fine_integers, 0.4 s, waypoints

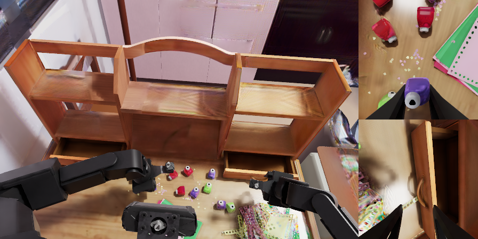R 368 -305 89, 54 20 -82, 84 -13 52, 43. L 337 81 67, 5 -25 -97, -97 -23 1, 29. Camera 1 -25 859, 62 3 -78, 8 -100 2
36758,-30503,8861,20447,18999,8147,4328,33746,8110,6655,23290,-18322,2880,2913

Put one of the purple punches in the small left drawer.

36671,-30461,8790,20406,19032,8241,4448,33909,8258,7767,23181,-18317,3092,1862
